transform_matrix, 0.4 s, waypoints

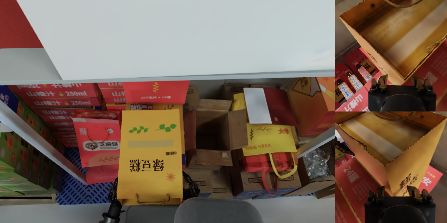R 323 2 -136, 73 57 38, 12 -65 75, 60. L 305 217 -136, 91 -27 31, 3 -70 -71, 61. Camera 33 57 1077, 43 0 -90, 4 -100 2
right matrix: -0.670 0.125 0.732 0.323 0.499 -0.654 0.569 0.002 0.550 0.746 0.376 -0.136; gripper: 0.060
left matrix: -0.415 0.032 0.909 0.305 -0.657 -0.702 -0.275 0.217 0.629 -0.712 0.312 -0.136; gripper: 0.061

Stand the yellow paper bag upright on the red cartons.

right matrix: -0.674 0.121 0.729 0.313 0.490 -0.664 0.564 0.005 0.553 0.737 0.388 -0.112; gripper: 0.055
left matrix: -0.435 0.021 0.900 0.295 -0.645 -0.705 -0.295 0.200 0.628 -0.709 0.321 -0.116; gripper: 0.055
